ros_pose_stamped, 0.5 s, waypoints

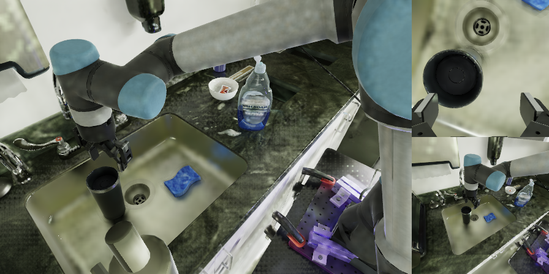R 574 357 103, 9 3 -100, -94 -34 -9, 75. Camera 116 489 576, 49 -53 -69, -74 -67 -1
pose: {position: {x: 0.5738, y: 0.3569, z: 0.1029}, orientation: {x: -0.819, y: 0.572, z: -0.026, w: 0.039}}
gripper: {position: 0.0754}

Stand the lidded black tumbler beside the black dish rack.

pose: {position: {x: 0.5735, y: 0.3611, z: 0.0853}, orientation: {x: -0.802, y: 0.595, z: -0.022, w: 0.042}}
gripper: {position: 0.0373}
